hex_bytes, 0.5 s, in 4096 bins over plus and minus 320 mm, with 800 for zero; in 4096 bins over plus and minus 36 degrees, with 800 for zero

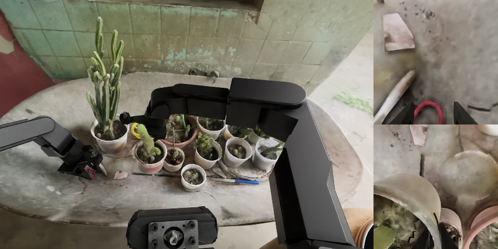R -78 543 383, -22 97 -9, -11 7 99, 9. L -278 645 304, 35 93 -13, -25 -4 -97, 35. Camera 720, 6 76 65, 100 -8 0

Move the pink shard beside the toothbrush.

81F9EC9877F17F4848FFF76778078D6C84EA9ADC73
